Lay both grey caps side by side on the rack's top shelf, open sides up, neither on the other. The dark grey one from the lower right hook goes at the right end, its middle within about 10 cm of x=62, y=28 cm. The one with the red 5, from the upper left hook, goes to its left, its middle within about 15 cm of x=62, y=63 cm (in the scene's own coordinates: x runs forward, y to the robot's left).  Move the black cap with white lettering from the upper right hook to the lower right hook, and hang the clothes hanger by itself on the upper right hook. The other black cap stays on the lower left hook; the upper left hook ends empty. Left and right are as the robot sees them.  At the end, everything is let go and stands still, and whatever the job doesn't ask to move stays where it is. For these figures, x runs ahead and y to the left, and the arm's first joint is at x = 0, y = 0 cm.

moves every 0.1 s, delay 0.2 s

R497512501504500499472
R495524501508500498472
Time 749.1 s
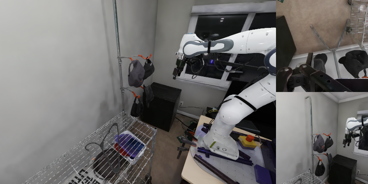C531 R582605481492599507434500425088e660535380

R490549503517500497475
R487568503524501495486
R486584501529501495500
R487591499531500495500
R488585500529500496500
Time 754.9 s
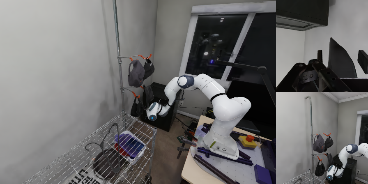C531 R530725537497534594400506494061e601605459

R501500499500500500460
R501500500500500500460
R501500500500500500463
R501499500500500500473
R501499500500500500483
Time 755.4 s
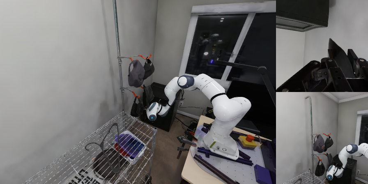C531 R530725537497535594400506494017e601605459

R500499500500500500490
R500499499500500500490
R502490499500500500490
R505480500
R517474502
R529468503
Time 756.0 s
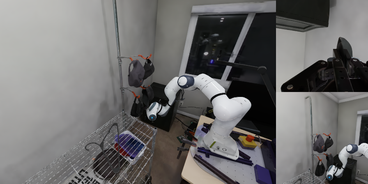C531 R530725537498535594400506495010e602604459

R545467503
R557468501500498500492
R563466495496500502493
R565463491492502504493e547437499
R558456482484506506493e552429493
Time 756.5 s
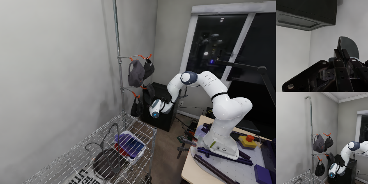C531 R542719539500536593400507498007e608596461

R551450474478510508493
R545444466472513509493
R541439460470514509493
R534435450470514509493
R530434441470514508493
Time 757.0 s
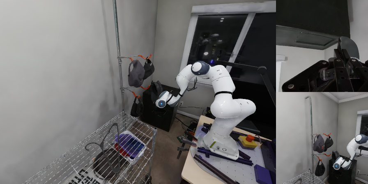C531 R560706533507564576401497512007e626575458

R522436431472513507493
R516438425474511506493
R510443423478509505493
R508447423480508505493
R508453428484507503493
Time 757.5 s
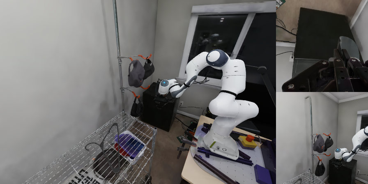C531 R562687514506589546405492529007e637555444

R508458433486506502493e487456413
R510466444490504501493e478463413
R510472452493503500493
R511478461496502500493
R512483468498502499493
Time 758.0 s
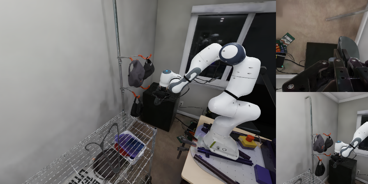C531 R555669486497598518408490538007e636540420

R508484465497501500493
R502481459497501501493
R488475443494499506493
R478471429491497510493
R468472420489494515493
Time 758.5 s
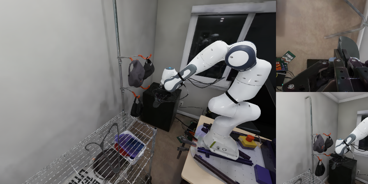C531 R550664471488599507409487540007e627535395

R464475417489492518493
R460482416489489521493
R457487416489488523493
R453493418489486525493
R450497421490486527493
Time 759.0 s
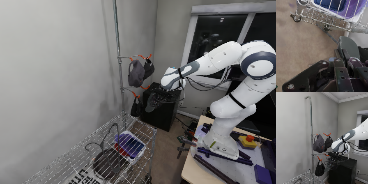C531 R532655440463592490411468533007e629535379

R447501423491485528493
R444505424491485528493
R444507429491485527493
R442505433491486526493
R449509447492489521493
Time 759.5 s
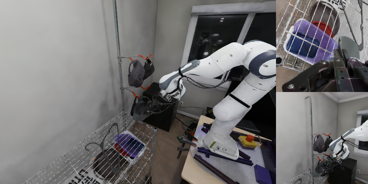C531 R514653413438574473422442523007e630535382

R456513459493491516493
R466522473494494510493
R474529482495497506493
R480531489496499503493e466519544
R484530492497500502493e469518535
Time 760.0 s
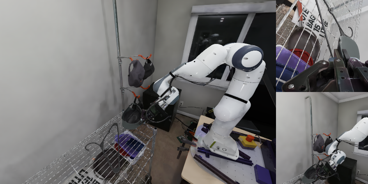C531 R500657396427556460434426517007e621537399

R488521494
R491511495
R492503497
R494499498
R495498498
